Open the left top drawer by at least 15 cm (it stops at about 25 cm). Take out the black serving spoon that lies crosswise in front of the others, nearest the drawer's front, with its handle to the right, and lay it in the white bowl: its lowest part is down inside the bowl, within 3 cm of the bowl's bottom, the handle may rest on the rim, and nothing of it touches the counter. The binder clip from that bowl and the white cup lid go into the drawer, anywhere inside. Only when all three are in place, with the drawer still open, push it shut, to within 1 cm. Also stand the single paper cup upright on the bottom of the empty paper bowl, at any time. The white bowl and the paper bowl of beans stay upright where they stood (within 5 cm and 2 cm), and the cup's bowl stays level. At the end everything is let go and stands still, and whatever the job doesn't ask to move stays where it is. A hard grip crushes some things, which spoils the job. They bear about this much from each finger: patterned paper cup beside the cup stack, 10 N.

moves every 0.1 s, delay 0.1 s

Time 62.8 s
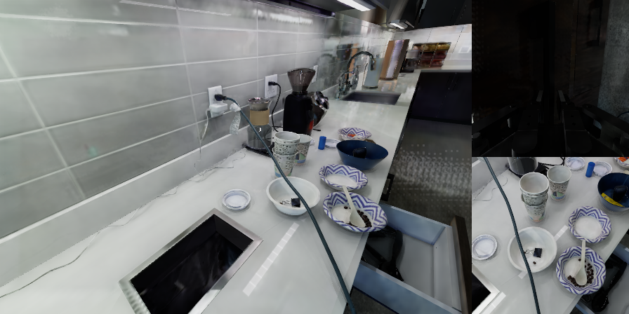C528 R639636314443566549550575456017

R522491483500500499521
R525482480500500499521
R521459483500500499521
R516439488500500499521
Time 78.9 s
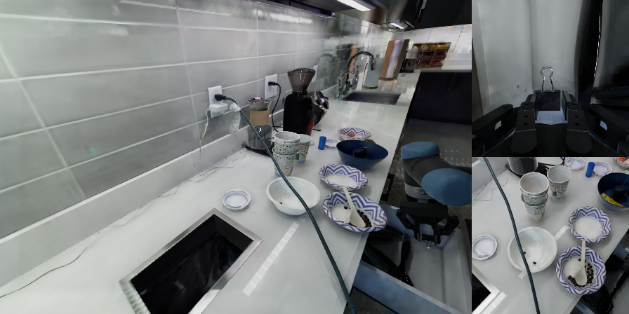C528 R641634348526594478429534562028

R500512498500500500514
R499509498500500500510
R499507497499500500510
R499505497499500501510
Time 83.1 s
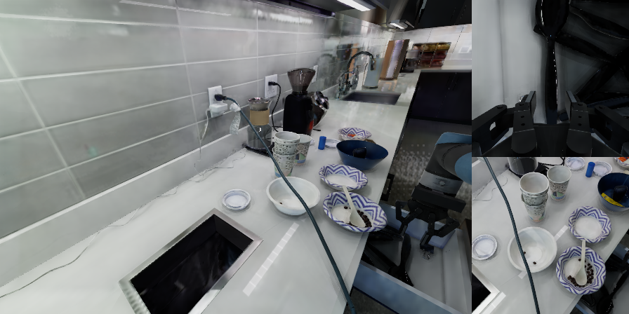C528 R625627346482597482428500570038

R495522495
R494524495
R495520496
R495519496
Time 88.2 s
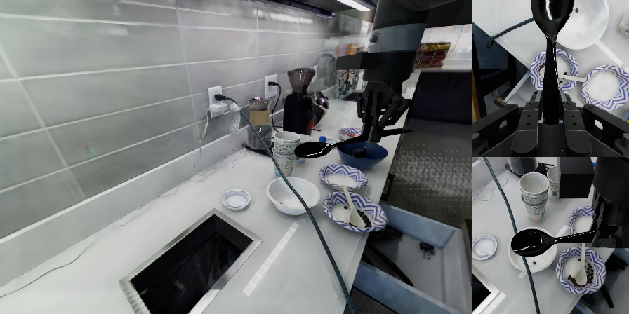C528 R573544347499600493501507600019

R465465502501515495490
R476476501500510496490
R485486501500506498490
R492492500500503499490
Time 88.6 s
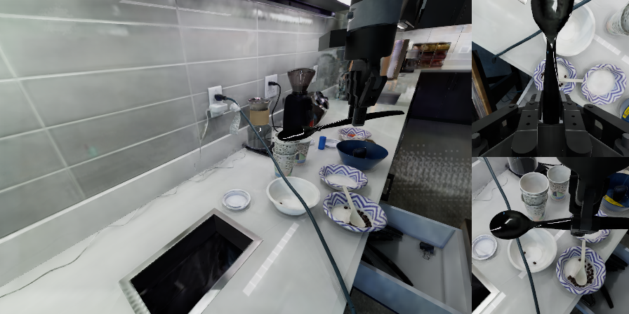C528 R562533348504600493518506598019

R496496500
R498498500
hold
hold
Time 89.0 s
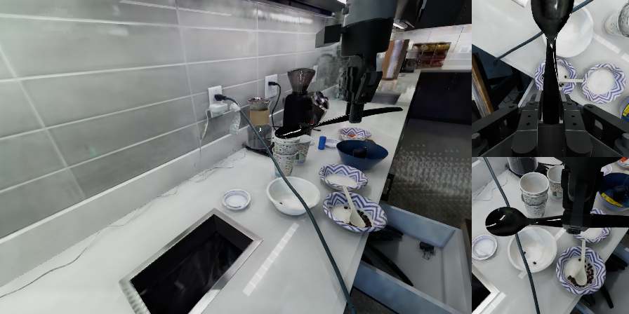C528 R561532348504600493520506598019

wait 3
R500508502500502499490
R500528506500505498490
R499556510500510497490
R499587511501516496490
R500613509501520495490
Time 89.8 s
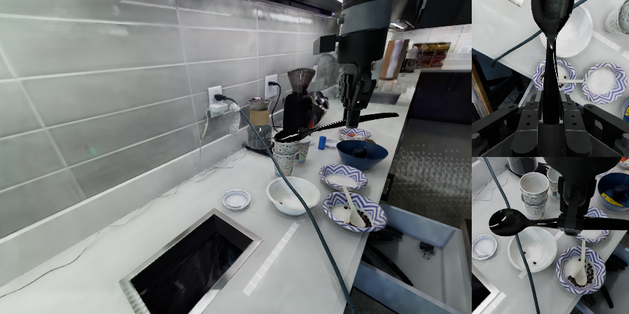C528 R560537349506600493524505597019

R501628502501523494490
R502602498501518495490
R503599491501518495490
R504587487501516495490
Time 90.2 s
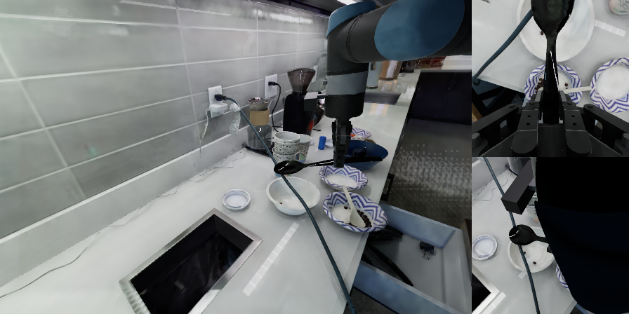C528 R560561351508599493538503592019

R503572486501514496490
R503551489501510497490
R502532491501506498490
R501518494500503499490
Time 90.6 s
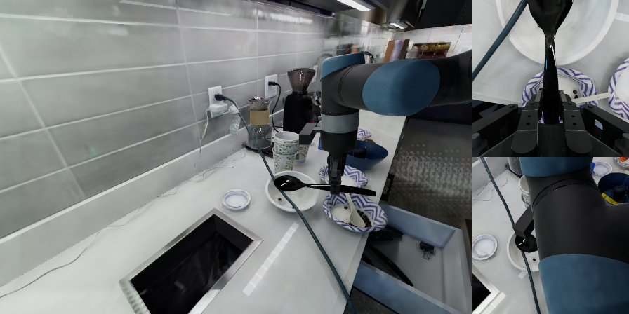C528 R561580349511599493550501587019

R501509497
R501505498
R501503499
R501502499
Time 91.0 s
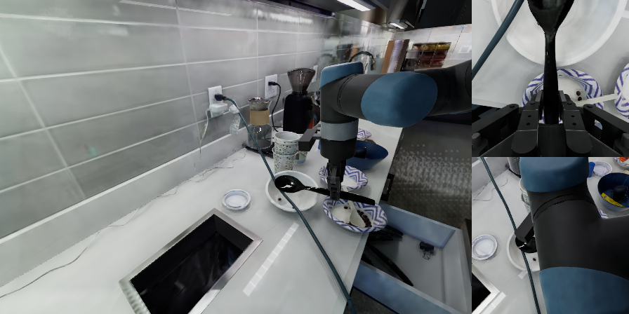C528 R561584348512599493552500586019

hold
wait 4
R501494500
R502488501
R504482502
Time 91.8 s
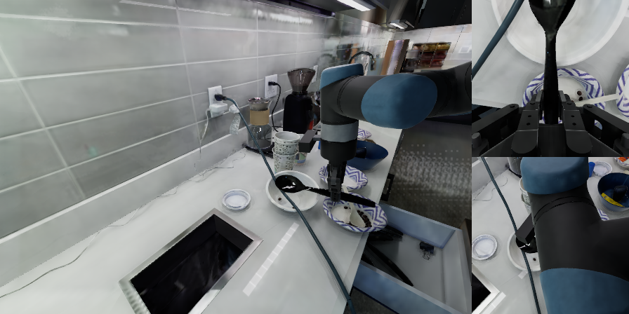C528 R561585347512599492552500586018

R506477503
R509476504
R512476505
R515478506
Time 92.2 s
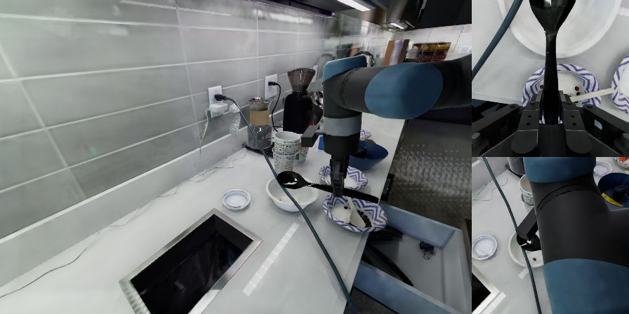C528 R563581348512599492552501585018

R517479506
R516482506
R514484506
R510488504
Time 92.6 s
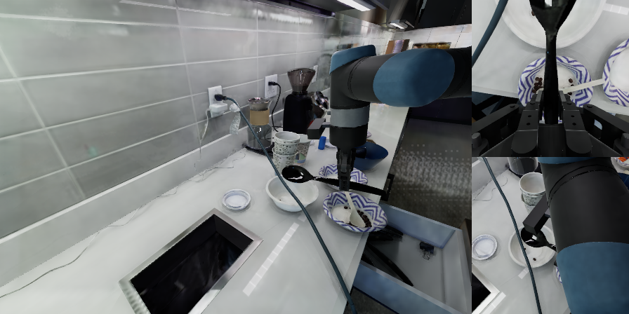C528 R567577349512599492552501585018

R506490503
R503493502
R501494502
R500495501
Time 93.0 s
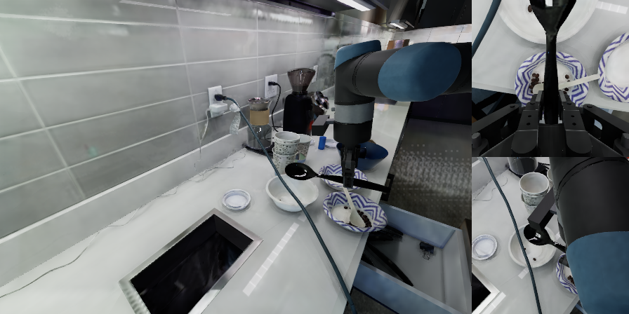C528 R569575350512599492552501585018

R500495501
R500495501
R500496501
R500498501
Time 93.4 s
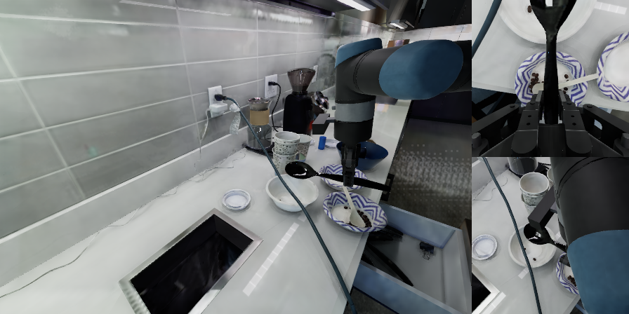C528 R569574350512599492552500586018

hold
hold
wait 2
R502502502493499498490
R505503505486498496490
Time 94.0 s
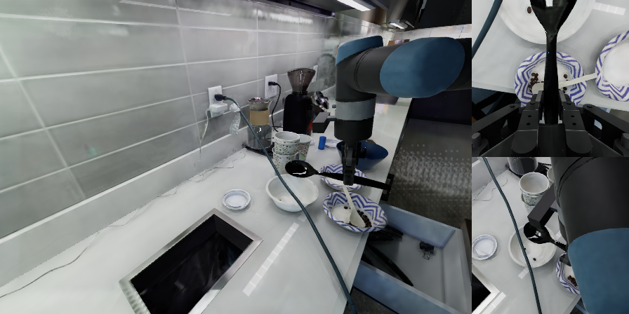C528 R569574350512599493552500586018

R505506508480497494490
R505508510475496493490
R501511509477496494490
R497513507480497495490
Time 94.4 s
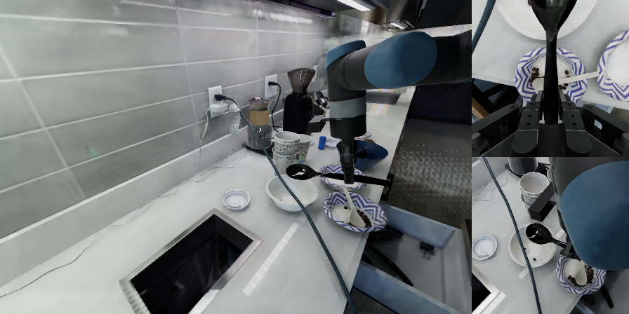C528 R570574352516597479550510586018

R493515505483497496490
R492514504487498496490
R491514502490498497490
R491513501493499498490
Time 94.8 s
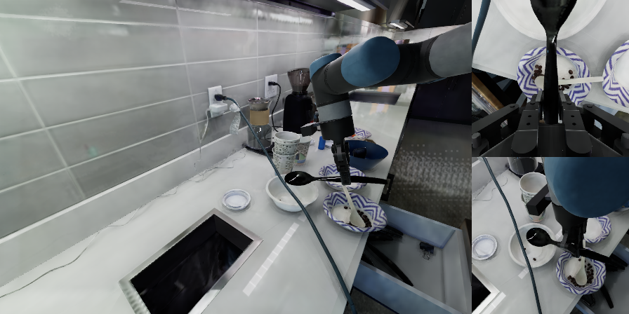C528 R569577353520592466549521585018

R491512501495499498490
R491511500496499499490
R491511500496499499490
R492510500497500499490
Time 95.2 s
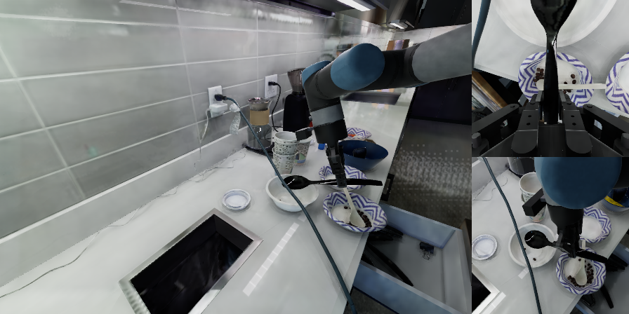C528 R567579354522590462548524584018

R493509500497500499490
R493508500
R494508500
R494508500498500500490
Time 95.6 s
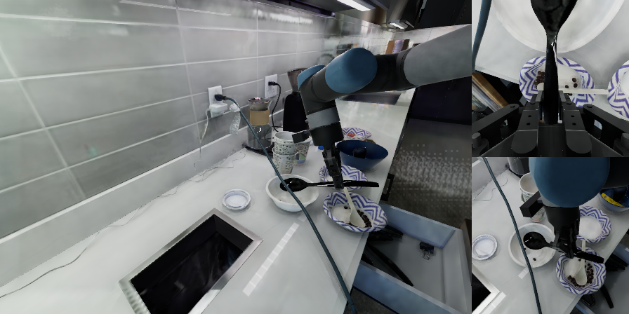C528 R566581354522589460549525584018

R495507500498499500490
R495507500
R495507499498499499490
R495506499
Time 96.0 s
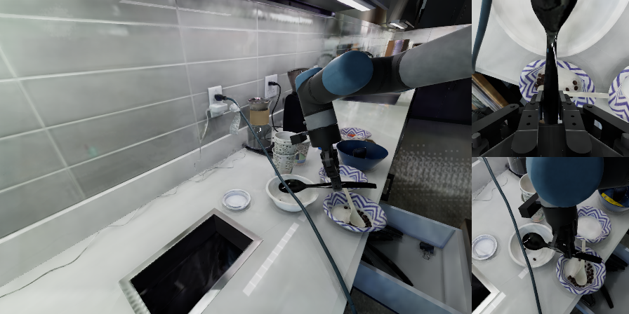C528 R565582354522589459548526584018

R495506499
R496506500498500499490
R496506500
R497506500
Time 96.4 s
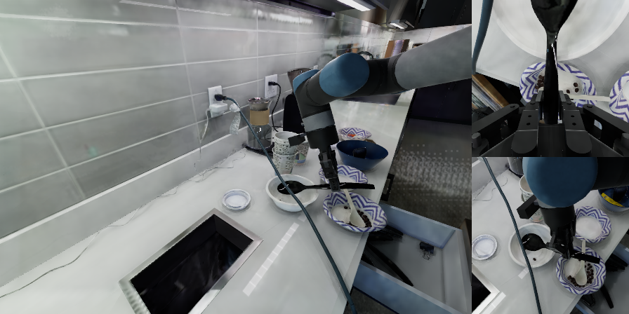C528 R564583354523588459548527583018

R496505499
R496505499498500500490
R496506499
R496506499
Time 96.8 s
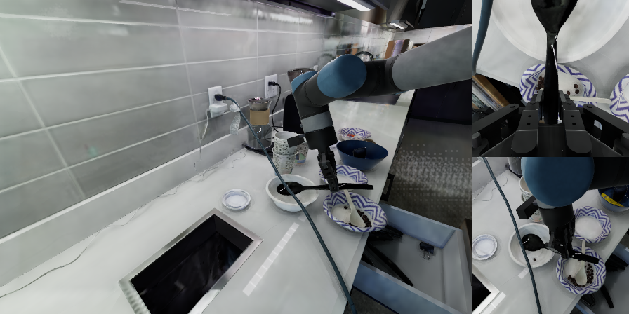C528 R563583354523588458548527583018

R496506500
R497505500
R497504499
R498504499
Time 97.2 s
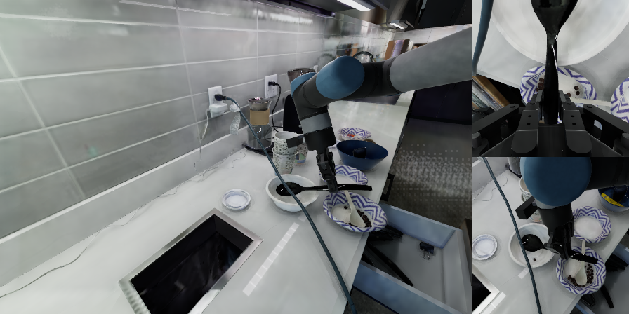C528 R563584354523587457548528583018

R498503499
R499503499
R499502499
hold
hold
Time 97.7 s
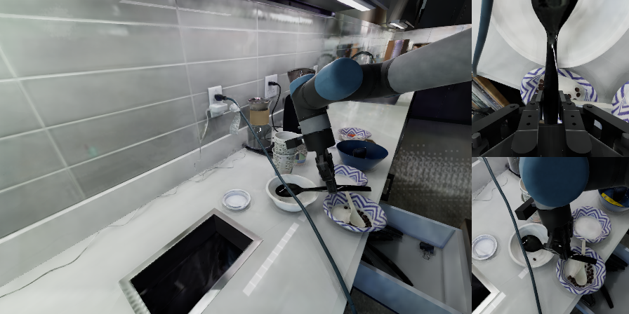C528 R562585354523587457548528583018

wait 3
R498503500
R496506500
R495506501
R494505502
R494504502
R494502503
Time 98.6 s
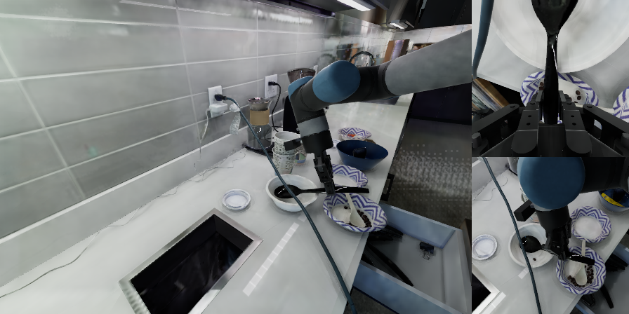C528 R561586354523587457548528583018

R496501502500500500514
R497500502500500500511
R498500501500500500511
R499500501500500500511
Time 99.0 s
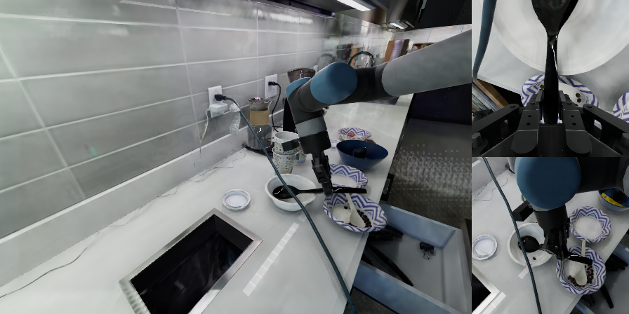C528 R560587354523587456548529583019

R499500501500500500508
hold
hold
hold
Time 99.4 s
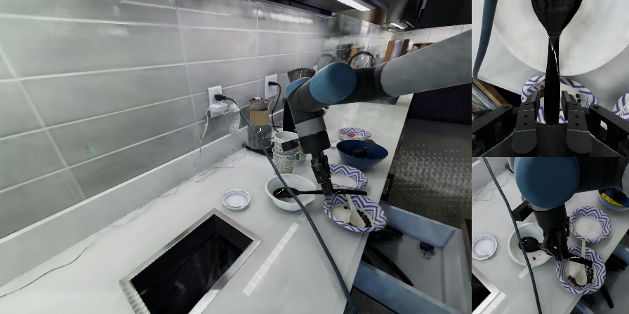C528 R560587355523587456548529583029

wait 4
R499494503
R497488506
R487470509502497502500
R477454512504494505500
R461447515507489509500
